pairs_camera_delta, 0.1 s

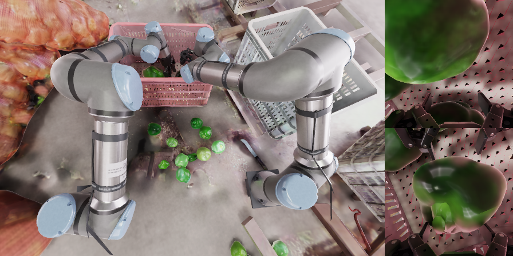R 2 -290 967, -18 39 90, 34 -84 43, 87. L -122 -329 1003, 21 46 86, 19 -88 43, 84. Camera 905, 6 -31 -95

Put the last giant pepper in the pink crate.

R: position x=+2 y=-10 z=-36 rotation rx=-0.1 ry=+0.1 rz=+0.0 grip=+1 | L: position x=+1 y=-11 z=-36 grip=-1
